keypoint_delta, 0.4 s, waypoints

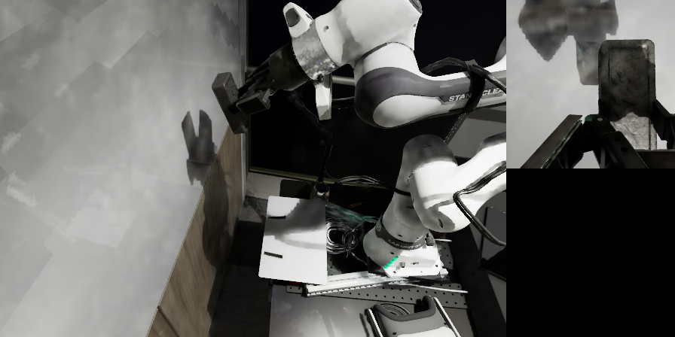R -34 378 525, -74 65 16, -20 2 -98, 45. Camera 936, 0 75 67, 100 0 0

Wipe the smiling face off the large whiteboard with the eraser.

R512512496497507454514505532
